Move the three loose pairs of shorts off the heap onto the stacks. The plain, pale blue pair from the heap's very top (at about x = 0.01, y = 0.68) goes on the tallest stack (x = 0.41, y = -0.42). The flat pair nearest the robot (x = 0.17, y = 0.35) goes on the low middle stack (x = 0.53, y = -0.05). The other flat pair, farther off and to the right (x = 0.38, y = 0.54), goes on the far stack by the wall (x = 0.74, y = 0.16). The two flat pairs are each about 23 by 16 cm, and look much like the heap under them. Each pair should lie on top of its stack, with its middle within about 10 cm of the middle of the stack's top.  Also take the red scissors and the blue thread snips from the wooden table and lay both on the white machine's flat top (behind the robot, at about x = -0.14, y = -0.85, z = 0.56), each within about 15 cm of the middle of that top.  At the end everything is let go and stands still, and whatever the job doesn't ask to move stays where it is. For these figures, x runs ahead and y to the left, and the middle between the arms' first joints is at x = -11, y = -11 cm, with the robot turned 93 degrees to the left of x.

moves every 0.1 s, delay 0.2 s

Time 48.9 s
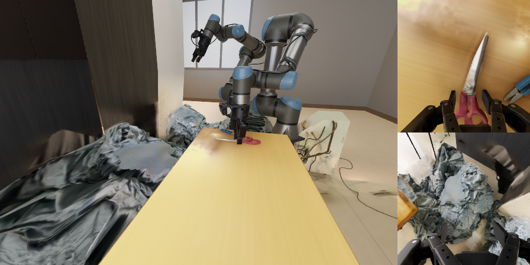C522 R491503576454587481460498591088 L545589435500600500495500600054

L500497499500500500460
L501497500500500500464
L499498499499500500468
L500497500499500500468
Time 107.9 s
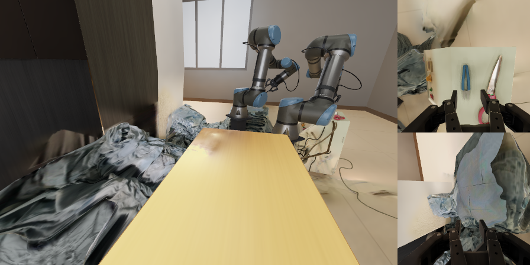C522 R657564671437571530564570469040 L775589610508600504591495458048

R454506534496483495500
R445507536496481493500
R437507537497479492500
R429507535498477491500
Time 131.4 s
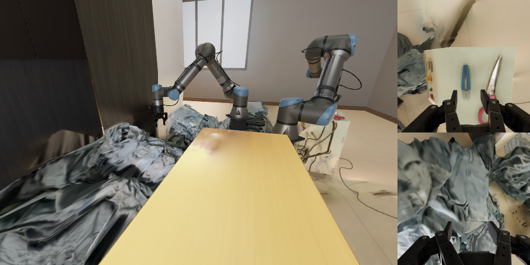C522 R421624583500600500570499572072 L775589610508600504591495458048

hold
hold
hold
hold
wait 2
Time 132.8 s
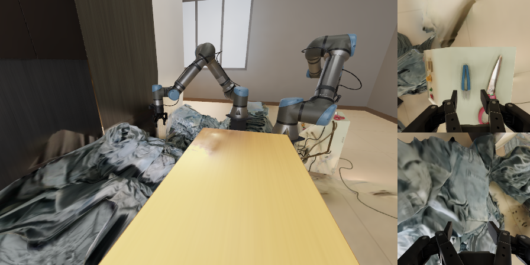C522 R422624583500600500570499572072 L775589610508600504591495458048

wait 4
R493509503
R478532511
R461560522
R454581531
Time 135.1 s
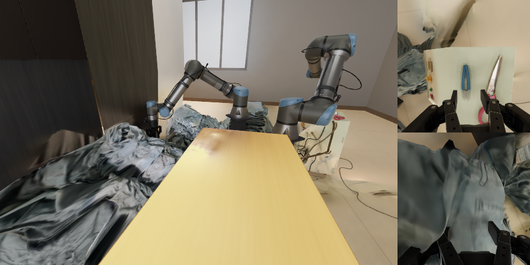C522 R404658595500600500570499572072 L775589610508600504591495458048

R501505500
R500503500
R500503500
hold
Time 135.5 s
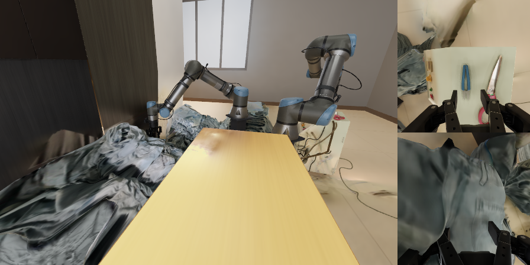C522 R404659595500600500570499572072 L775589610508600504591495458048

hold
hold
hold
R500500500500500500460
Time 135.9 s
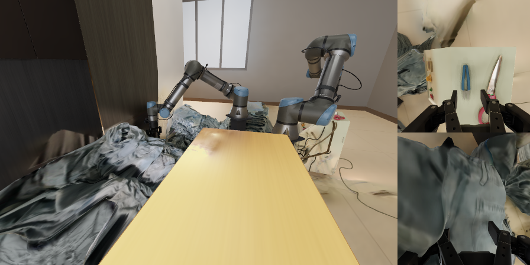C522 R404659595500600500570499572072 L775589610508600504591495458048

R500500500500500500460
R500500500500500500460
R500500500500500500460
R500500499499500500460
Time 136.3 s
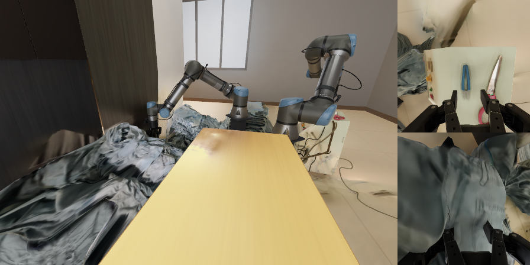C522 R404659595500600500570499572056 L775589610508600504591495458048

R500500499499500500467
R500500499500500500467
R500500500500500500467
hold
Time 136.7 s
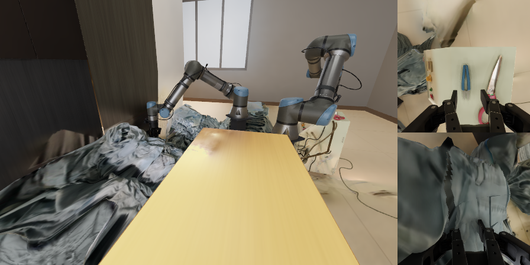C522 R404659596500600500570500572033 L775589610508600504591495458048

hold
hold
hold
R500498500
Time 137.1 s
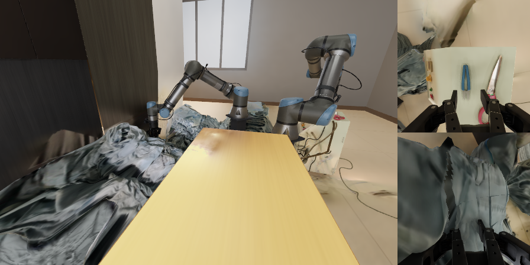C522 R404659596500600500570500572033 L775589610508600504591495458048

R500495500
R500490500
R500486500
R500481500
R500479500
R500484500
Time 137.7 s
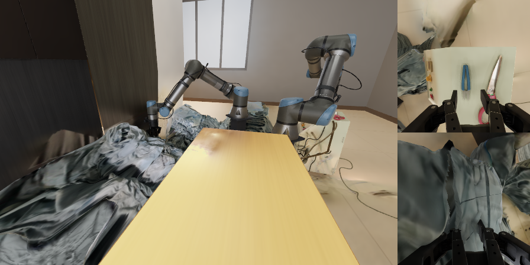C522 R404656596501600500570500572032 L775589610508600504591495458048

R500492500
R500498500
R500498500
hold
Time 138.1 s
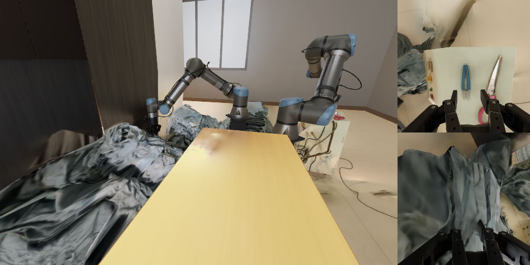C522 R404652596501600500570500572032 L775589610508600504591495458048

hold
hold
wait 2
R506479502
R512457505
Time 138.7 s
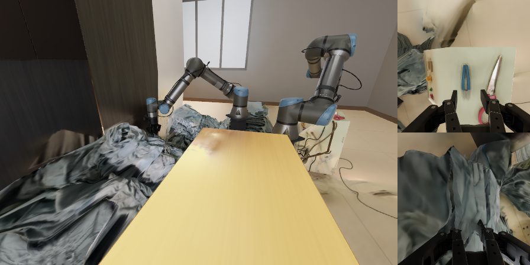C522 R404652596500600500570500572031 L775589610508600504591495458048

R518442508
R519443510
R522445511
R524446512
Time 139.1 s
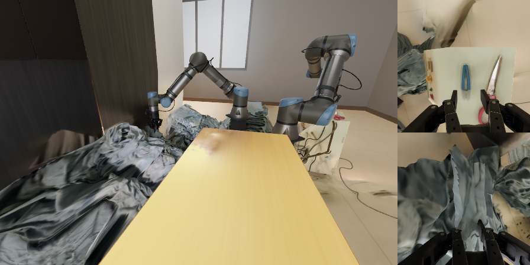C522 R409637597501600500570500572031 L775589610508600504591495458048

R527448514500507500490
R528449515500512500490
R530450517500515500490
R531451517500514500490
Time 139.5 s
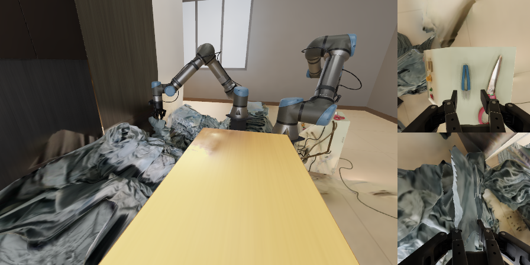C522 R418618601501600500573500569031 L775589610508600504591495458048

R534453518500513500490
R535454518500513500490
R535455519500512500490
R535454519500513500490
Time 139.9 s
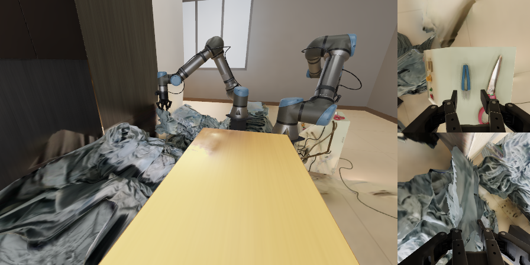C522 R428602607501600500583500556031 L775589610508600504591495458048

R522471513500508500490
R509488506500504500490
hold
hold
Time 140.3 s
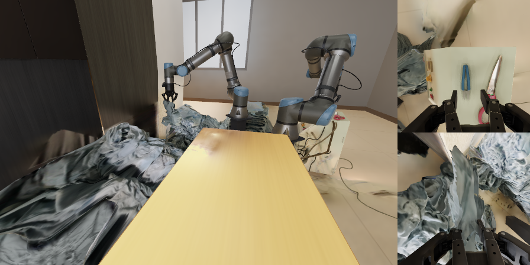C522 R440586613500600500590500544031 L775589610508600504591495458048

hold
hold
R499501508500503500490
R497503528500512500490
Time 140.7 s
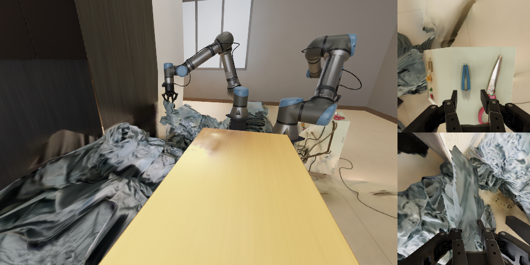C522 R440586613500600500590500543031 L775589610508600504591495458048

R495505558501525500490
R497508588501537500490
R503509613501547500490
R514512631500554500490
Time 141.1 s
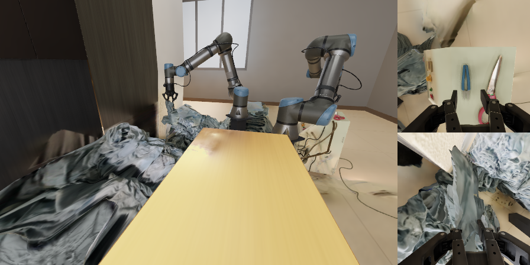C522 R439587626501600500597499525031 L775589610508600504591495458048

R527513641500558500490
R541515642500558500490
R552515636500557501490
R559514623500552501490
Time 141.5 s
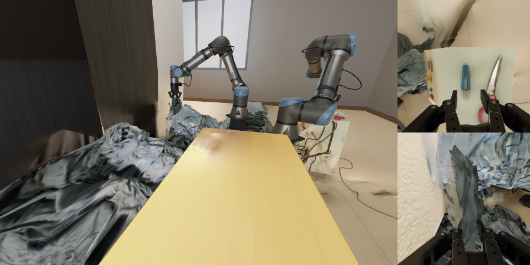C522 R445591674501600500591499458031 L775589610508600504591495458048

R559513603500545500490
R550510578500535500490
R534507548500522500490
R516503521500510500490
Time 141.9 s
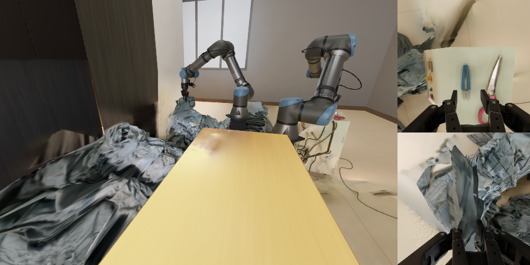C522 R466596716500600500548500412031 L775589610508600504591495458048

R503501505
hold
hold
hold
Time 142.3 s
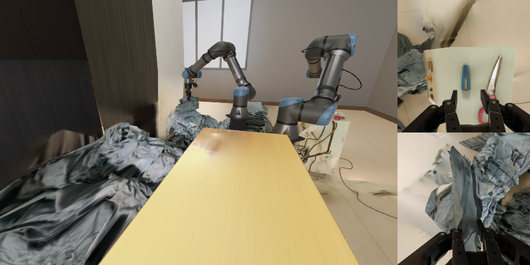C522 R472597725500600500535500406031 L775589610508600504591495458048

hold
R499504502
R498507504
R498509506
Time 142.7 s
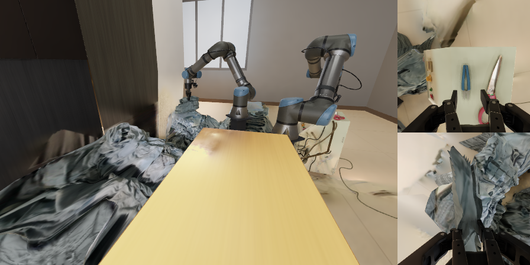C522 R472598725500600500535500406031 L775589610508600504591495458048

R498508507
R498508507
R498509507
R498509507
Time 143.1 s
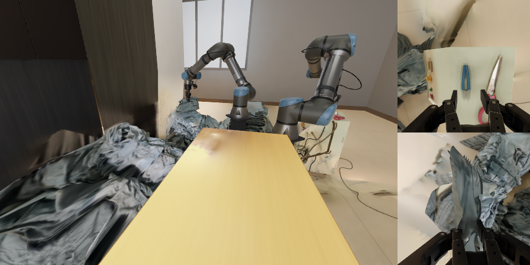C522 R471601727500600500535500406031 L775589610508600504591495458048

R498509507
R497508507
R498509507
R498509507
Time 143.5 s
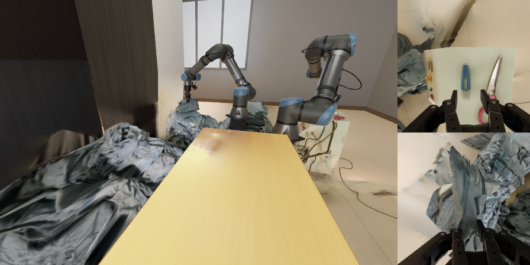C522 R470604729500600500535500406031 L775589610508600504591495458048

R499506505
R498505505
R498506505
R498508506
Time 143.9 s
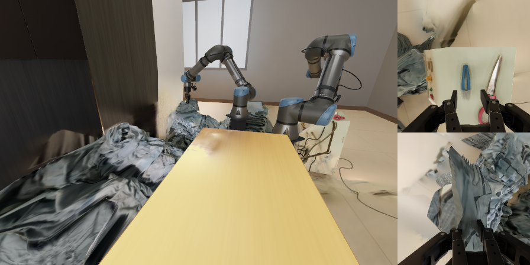C522 R469607731500600500535500406031 L775589610508600504591495458048

R498508506
R498507506
R498507506
R499506505
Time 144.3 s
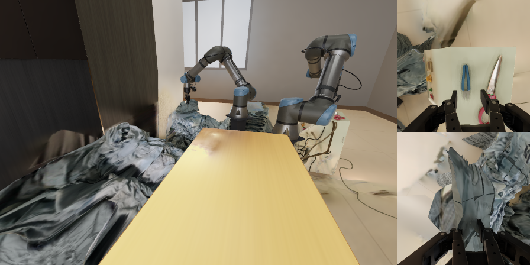C522 R469609733500600500535500406031 L775589610508600504591495458048

R499505504
R499504504
R499504504
R499504504
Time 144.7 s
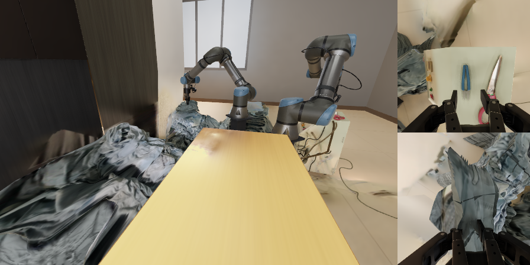C522 R468611734500600500535500406031 L775589610508600504591495458048

R499504503
R499503503
R499503502
R499503502
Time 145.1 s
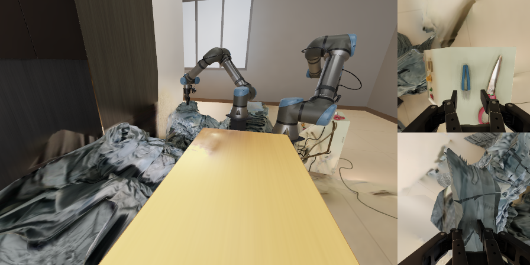C522 R468613735500600500535500406031 L775589610508600504591495458048

R500503502
R500503502
R500502502
R499503503
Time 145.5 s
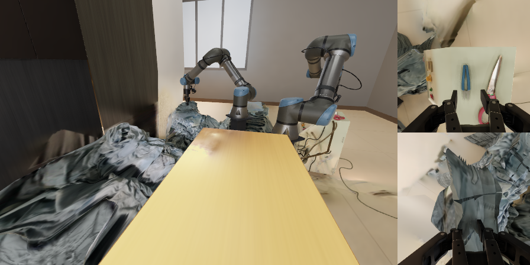C522 R467614736500600500535500406031 L775589610508600504591495458048

R499503503
R500503503
R500502502
R500502502
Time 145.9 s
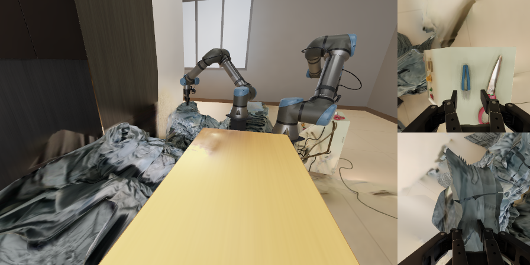C522 R467614737500600500535500406031 L775589610508600504591495458048

R500503502
R500502502
R500502502
hold
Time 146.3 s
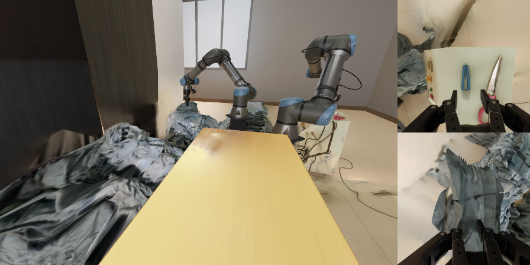C522 R467615737500600500535500406031 L775589610508600504591495458048

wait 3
R501500501500499500540
R501500501500499500540
R501499501500500500540
R500499500500500500533
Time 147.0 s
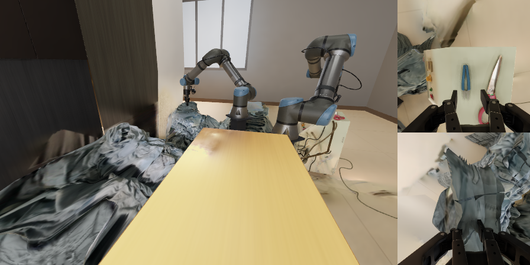C522 R467615737500600500536500407035 L775589610508600504591495458048

R500476500500500500521
R500452500500500500509
R500433501
R500433501
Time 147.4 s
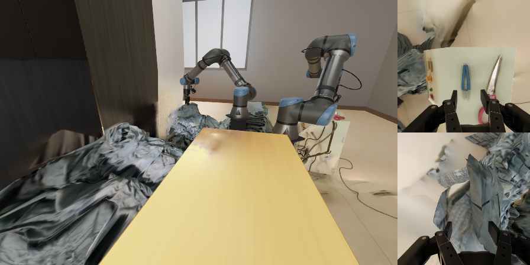C522 R467611737500600499536499407072 L775589610508600504591495458048

R500457501
R500481500
hold
hold
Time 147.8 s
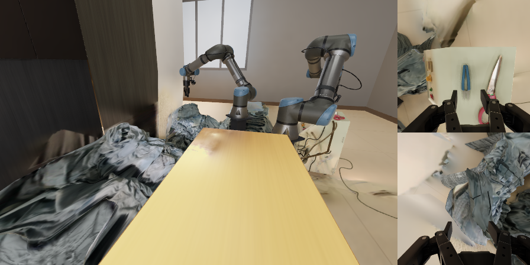C522 R467591737500600500536500407072 L775589610508600504591495458048

hold
hold
hold
hold
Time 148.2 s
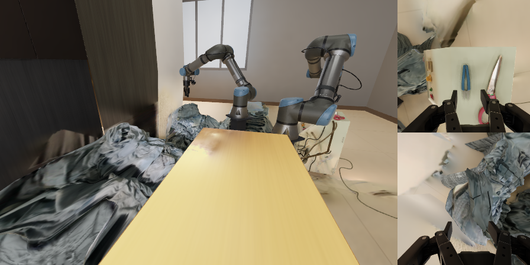C522 R467591737500600500536500407072 L775589610508600504591495458048

hold
hold
hold
hold
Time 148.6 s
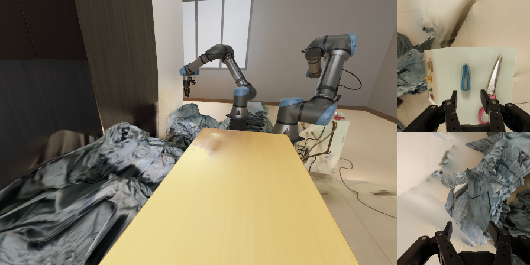C522 R467591737500600500536500407072 L775589610508600504591495458048

hold
hold
hold
hold
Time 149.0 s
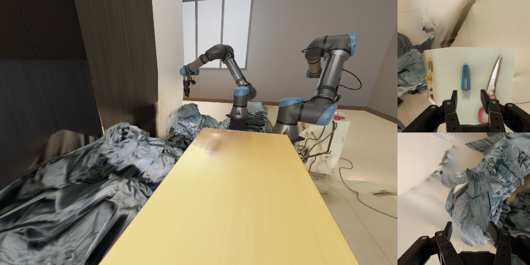C522 R467591737500600500536500407072 L775589610508600504591495458048

done
